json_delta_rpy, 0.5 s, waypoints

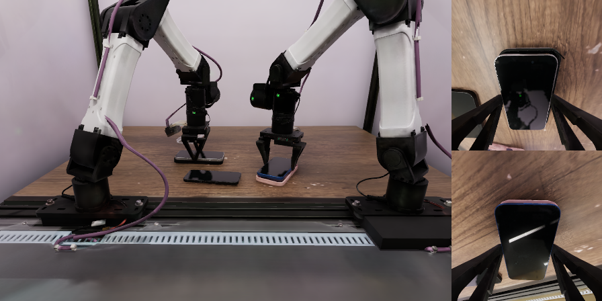R 225 -102 30, -1 2 -100, -47 -88 -1, 71. L 323 136 27, 0 1 -100, 100 -8 -1, 71. Camera -477 36 303, 95 1 -32, 1 -100 0

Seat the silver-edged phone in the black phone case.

{"right": {"position": {"x": 0.6, "y": 0.5, "z": 0.5}, "rotation": {"roll": 0.1, "pitch": -0.1, "yaw": 0.0}, "grip": 0.95}, "left": {"position": {"x": 5.8, "y": 4.4, "z": 2.3}, "rotation": {"roll": 0.4, "pitch": -1.0, "yaw": 0.4}, "grip": 0.68}}
